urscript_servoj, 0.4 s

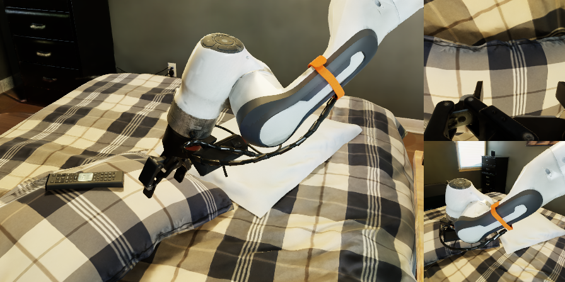R joints 54 38 -22 -92 1 146 55, 641 436 321, 37 3 -93, 26 96 14, 88. Camera 273 1056 831, 33 -81 -49, -92 -38 0
servoj([0.9507, 0.6619, -0.3754, -1.6067, 0.0153, 2.5543, 0.9610])
rq_move(0)

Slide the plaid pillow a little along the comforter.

servoj([0.9626, 0.6575, -0.3852, -1.6033, 0.0077, 2.5420, 0.9789])
rq_move(1)
